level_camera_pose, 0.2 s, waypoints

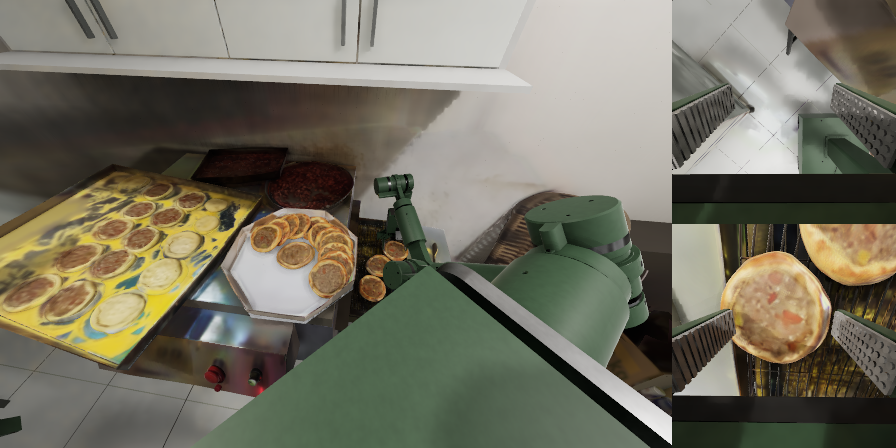R 253 771 618, 5 100 0, -100 5 8, 85. L -580 524 6, -16 95 26, 81 -2 58, 85. Base. Head -36 45. Camera 792, 0 71 71, 100 0 0
R563693404505600500400505508085 L355631251484595526581498558085 B500500500 E500500

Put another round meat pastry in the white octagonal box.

R561693405513599499401514508085 L355631251484595526581498559085 E501500
